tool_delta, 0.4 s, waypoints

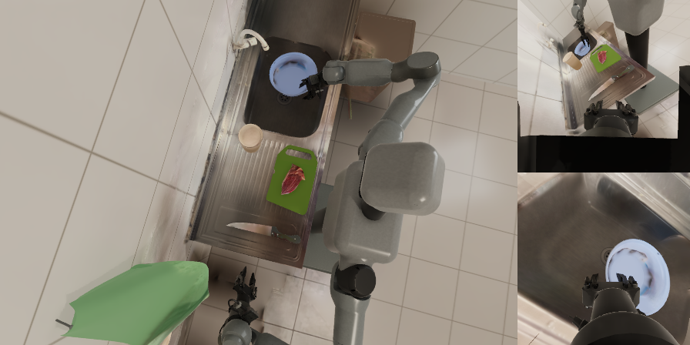R 222 1497 725, -32 94 13, -32 -23 92, 59. L -41 1287 -144, 12 77 63, 67 40 -62, 43. Camera 1578, 0 98 20, 100 0 0

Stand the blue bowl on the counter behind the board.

R500500500500500500447 L500500500500500500499
